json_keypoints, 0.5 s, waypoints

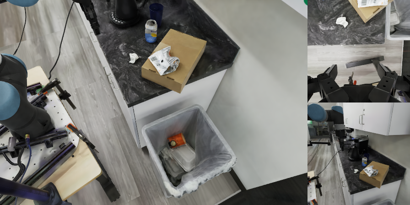R 393 23 335, 6 3 -100, -22 -98 -4, 76. Camera 207 -575 781, 31 41 -86, 80 -60 0
{"arm": {"points": [385.9, 20.0, 454.8, 403.4, 70.1, 336.9, 382.5, -23.9, 333.2]}}

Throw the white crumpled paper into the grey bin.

{"arm": {"points": [455.1, 33.4, 348.0, 450.6, 88.4, 231.0, 481.0, -3.2, 226.7]}}
